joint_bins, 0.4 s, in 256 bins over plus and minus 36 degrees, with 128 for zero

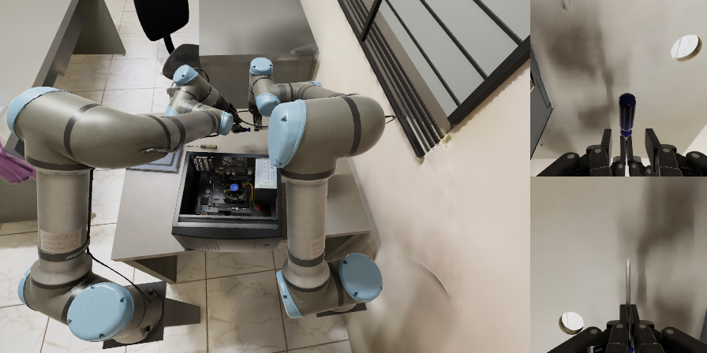R joints 94 -55 88 -124 -89 94, 660 -123 132, -1 0 -100, -100 0 1, 5. L joints 62 -49 87 -146 -122 -123, 661 -51 160, 0 -57 -82, 100 0 0, 38. Camera -59 -14 980, 48 -12 -87, -13 -99 6

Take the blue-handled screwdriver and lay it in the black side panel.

128 122 124 138 128 128 0 128 128 128 128 128 128 109
